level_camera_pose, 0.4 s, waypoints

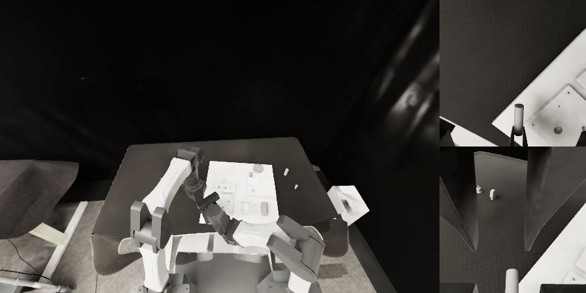R -84 808 368, -53 39 75, 82 -1 58, 12. L -109 729 389, -5 100 7, 81 0 59, 38. Camera 865, -1 72 70, 100 2 0
R479702342447539575582499558012 L473682347495600507581500559038

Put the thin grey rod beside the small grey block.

R477700342446538575581500559000 L473682347495600507582500558037
